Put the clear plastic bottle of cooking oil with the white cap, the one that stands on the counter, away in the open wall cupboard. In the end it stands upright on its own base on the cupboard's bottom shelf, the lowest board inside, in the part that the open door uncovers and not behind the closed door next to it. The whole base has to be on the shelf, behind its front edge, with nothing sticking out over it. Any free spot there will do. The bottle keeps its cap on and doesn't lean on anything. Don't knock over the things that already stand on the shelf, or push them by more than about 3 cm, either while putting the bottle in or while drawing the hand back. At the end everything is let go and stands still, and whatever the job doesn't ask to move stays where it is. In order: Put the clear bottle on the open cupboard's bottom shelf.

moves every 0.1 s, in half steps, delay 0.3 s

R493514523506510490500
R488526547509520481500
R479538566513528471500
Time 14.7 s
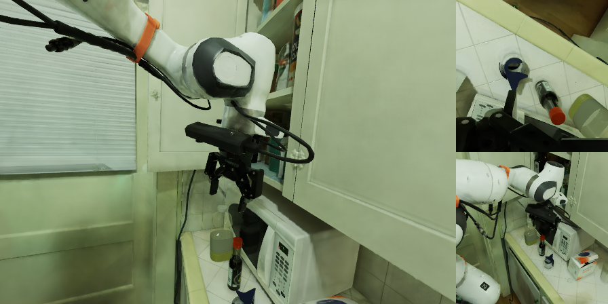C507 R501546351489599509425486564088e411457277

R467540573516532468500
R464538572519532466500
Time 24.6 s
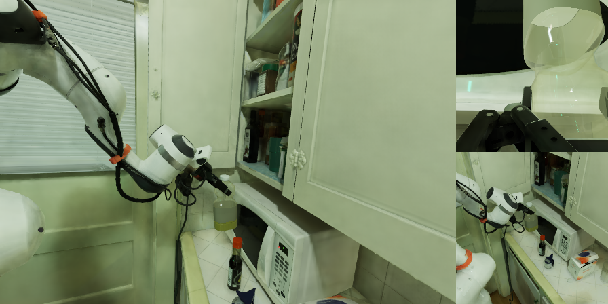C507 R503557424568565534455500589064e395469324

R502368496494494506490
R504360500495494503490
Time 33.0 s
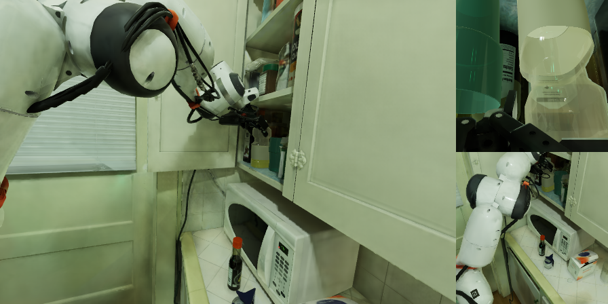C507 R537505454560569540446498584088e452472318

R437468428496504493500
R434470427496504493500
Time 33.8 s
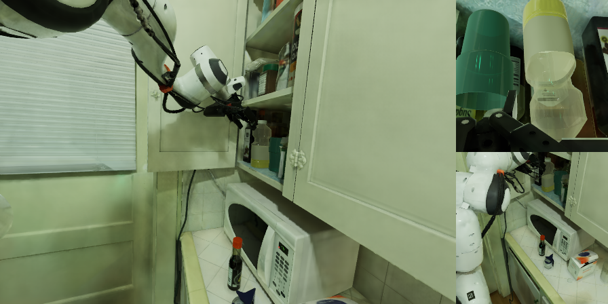C507 R522499442559570540446497584088e434462308

R474478464498502492500
R478478467498502492500
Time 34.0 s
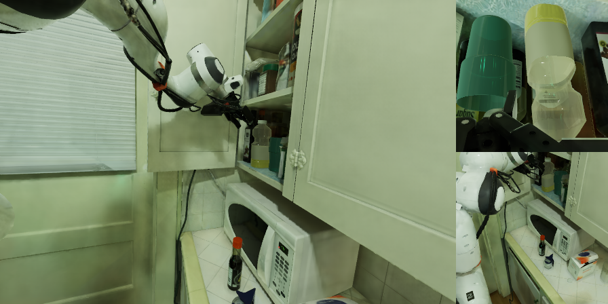C507 R520499440559570540446497584088e430460306

R480478470498502492500
R481478472499502491500
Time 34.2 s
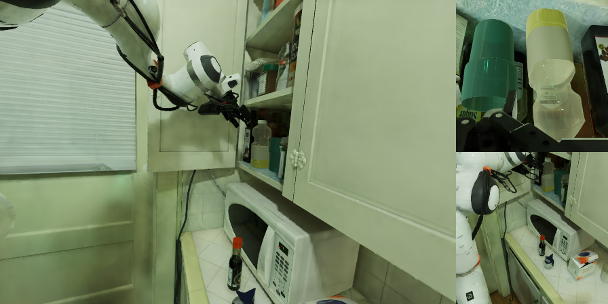C507 R518499438559570540446498584088e427460306

R484478472499502491500
R487480478499502491500
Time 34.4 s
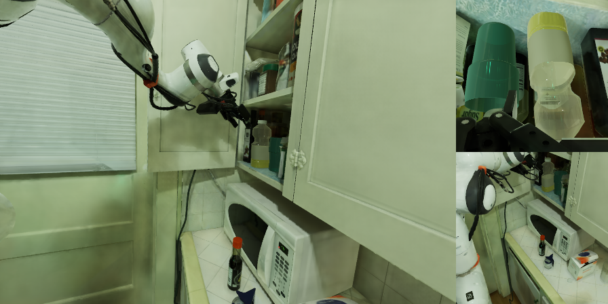C507 R517498437559570540446498584088e425459305

R492480482498502492500
R494482485499500494500
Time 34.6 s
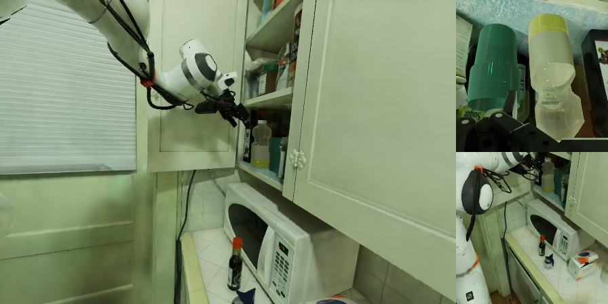C507 R516498436560570540446498584088e423459304

R495482487
R496482489499500494500
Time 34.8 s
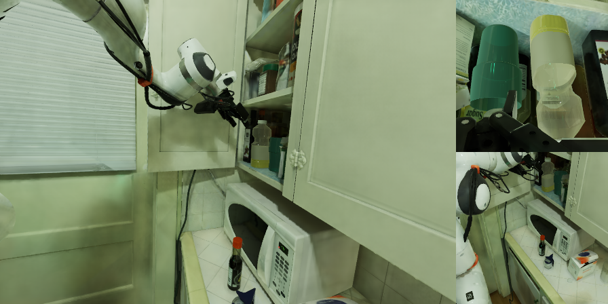C507 R515498435560570539447499585088e421459304

R494482490499500494500
R493484492499502494500
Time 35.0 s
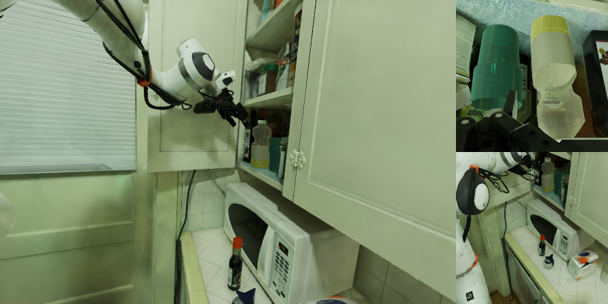C507 R515498435560570539447498584088e421459304

R496488493
R499494494
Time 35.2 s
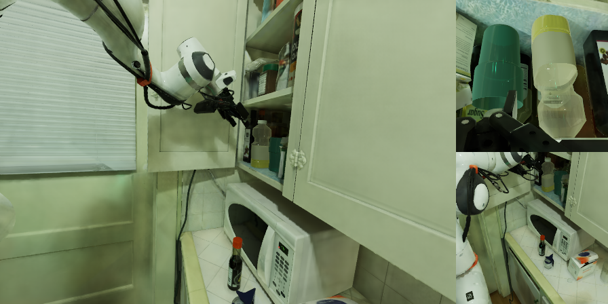C507 R515497434561569539446499584088e420459304

R502500496
R503502498
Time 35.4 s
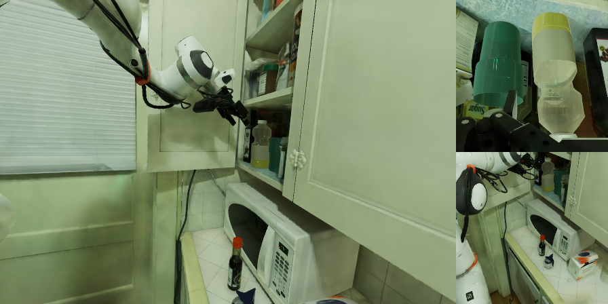C507 R514496434562568539446500584088e419458303

R503502501
hold
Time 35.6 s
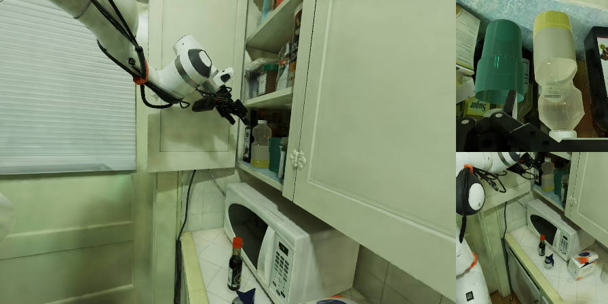C507 R514495433562568539447501585088e418458303

R500500504
R500500504
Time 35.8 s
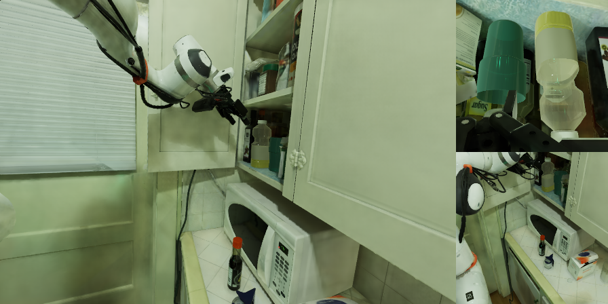C507 R514495433562568538447501585088e418458303

R500500504
R500500504
R500500504
R500500504
R500500504
R500502504
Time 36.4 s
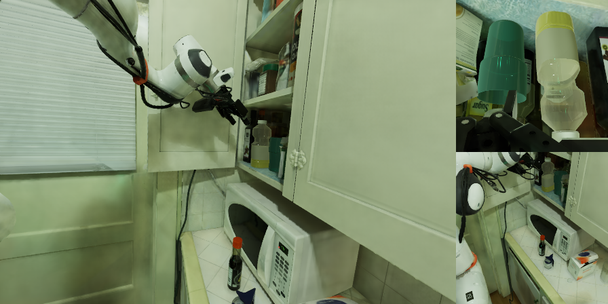C507 R514495433562568538447501585088e418458303

R500502504
hold
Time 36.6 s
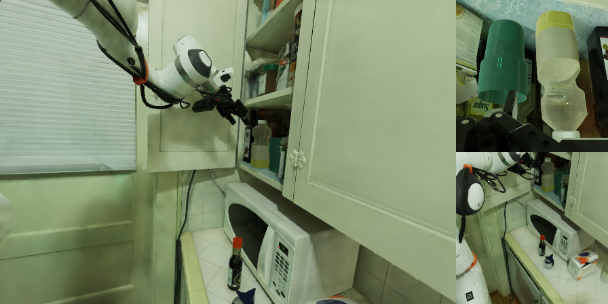C507 R514495433563568538447501585088e418458303

hold
hold
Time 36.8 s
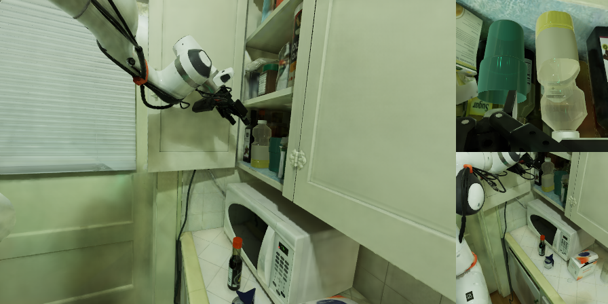C507 R514496433563568538447501585088e418458303

hold
hold
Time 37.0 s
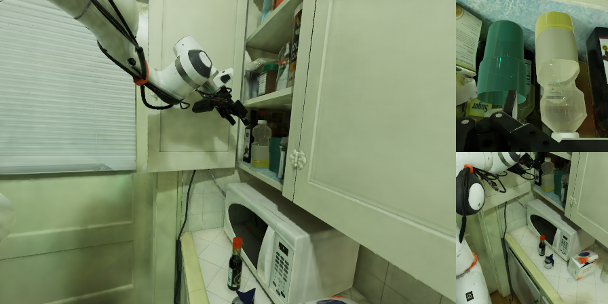C507 R514496433562568538447501585088e418458303

hold
hold
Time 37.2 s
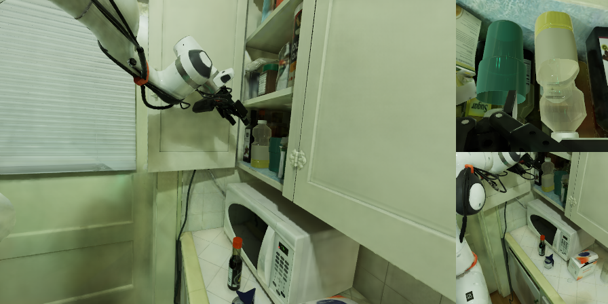C507 R515496434562568539447500585088e419458303

hold
hold
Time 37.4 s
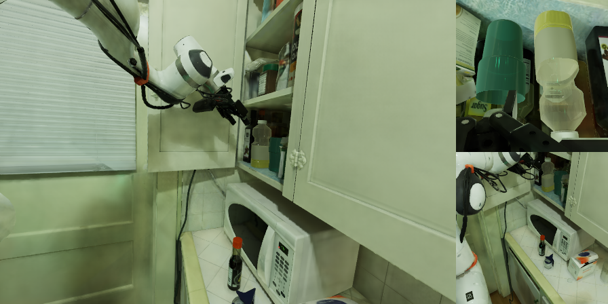C507 R515495434562568539447500585088e419458303

hold
hold
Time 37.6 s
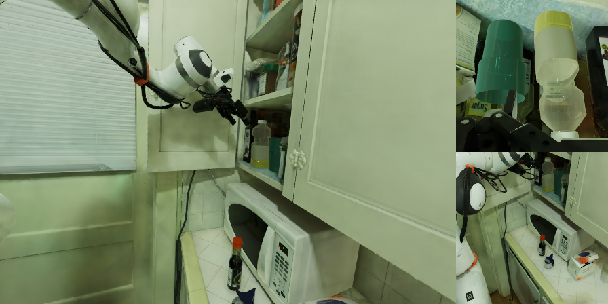C507 R515496434562568538447500585088e419458303

hold
hold
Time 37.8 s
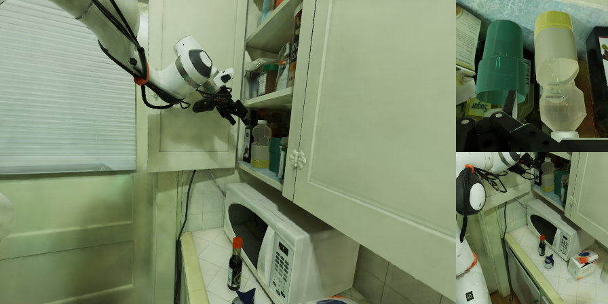C507 R515496434562568538447500585088e419458303

hold
hold
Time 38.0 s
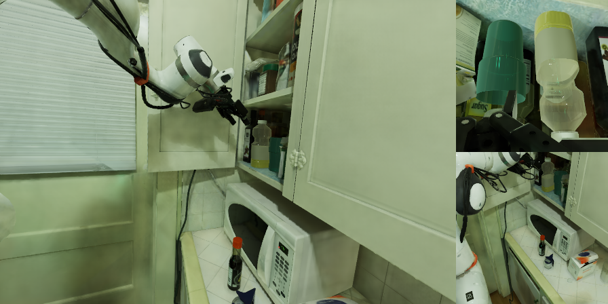C507 R515496434562568538447500585088e419458303

hold
hold
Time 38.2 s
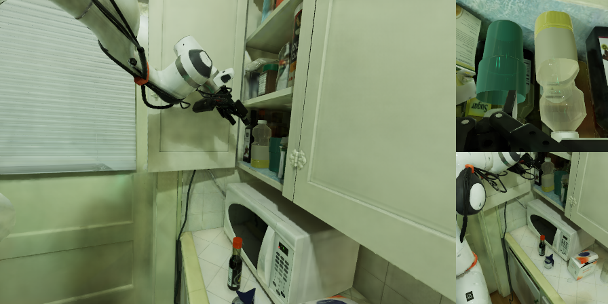C507 R515496434562568538447500585088e419458303

hold
hold
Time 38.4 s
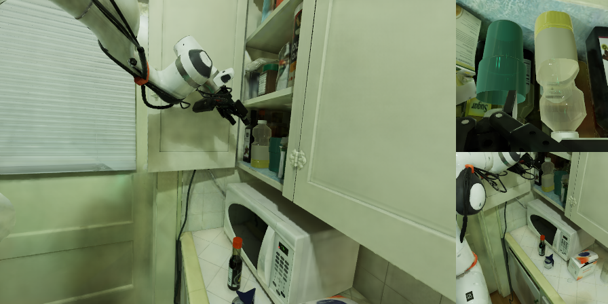C507 R515496434562568538447500585088e419458303

done
